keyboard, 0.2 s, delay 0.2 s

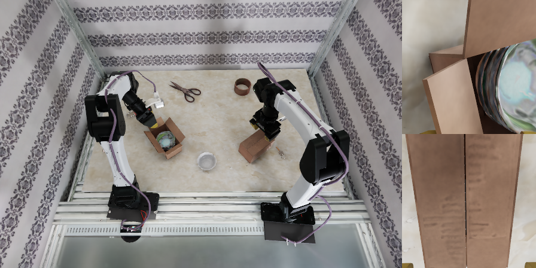R 225 771 450, 1 100 -2, 60 -2 -80, 51. L -227 827 536, 50 83 -26, 34 -46 -82, 36. Camera 925, -2 87 50, 100 2 0

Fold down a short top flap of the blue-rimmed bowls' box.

L> f1 j1 x1
